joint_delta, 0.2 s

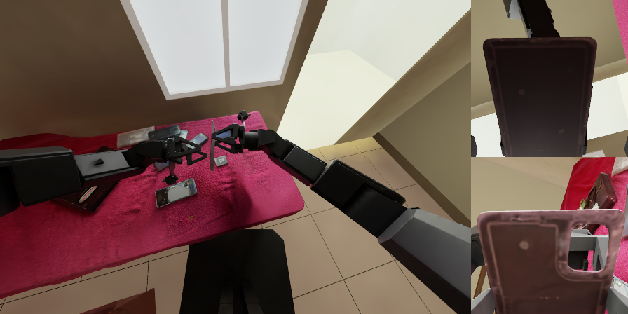R joints -33 19 56 -80 -112 17 42, 515 83 193, 0 100 0, 33 0 -94, 72. L joints 48 -50 -95 78 -44 53 36, 478 134 174, 1 -100 -1, 33 1 -94, 99. Torso joints 61. Base. Camera 220 24 563, 53 -1 -85, 0 -100 1

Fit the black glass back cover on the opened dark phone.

R500500500500500500500489 L502500501503500500500501 B500500500
